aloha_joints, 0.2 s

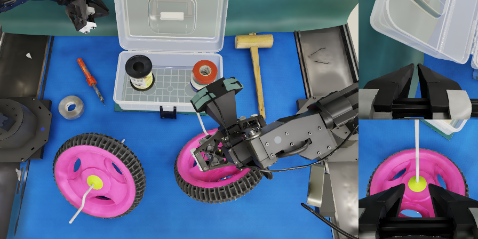R joints 26 3 6 -23 83 91, -92 -104 218, 34 17 -92, 48 -88 2, 33. L joints 60 -7 35 -45 29 86, 317 198 162, 33 -62 -72, -94 -21 -25, 4. Camera -266 -23 805, 35 1 -93, 0 -100 -1
[1.041, -0.122, 0.612, -0.783, 0.503, 1.501, 0.06, 0.462, 0.044, 0.099, -0.404, 1.440, 1.592, 0.49]

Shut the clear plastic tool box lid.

[1.041, -0.122, 0.612, -0.783, 0.503, 1.501, 0.05, 0.386, -0.074, 0.091, -0.340, 1.459, 1.332, 0.04]
